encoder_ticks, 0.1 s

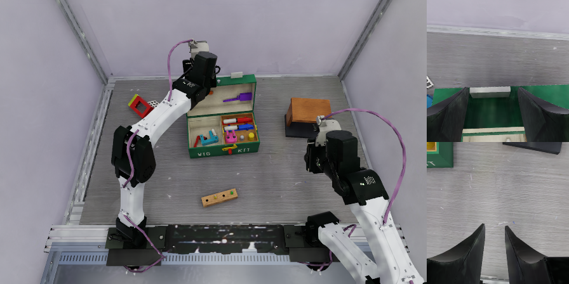R joints 14 40 50 -51 6 5, 207 -273 215, 76 7 -64, 10 -100 0, 23. L joints -31 116 108 -22 -33 -17, 528 82 246, 90 8 -42, 9 -100 0, 57. Camera -159 17 955, 50 2 -87, 0 -100 -2
2204,2499,2618,1471,2118,2102,23,1691,3363,3281,1802,1678,1853,57

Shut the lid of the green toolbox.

2204,2499,2618,1471,2118,2102,23,1690,3362,3285,1797,1678,1853,43
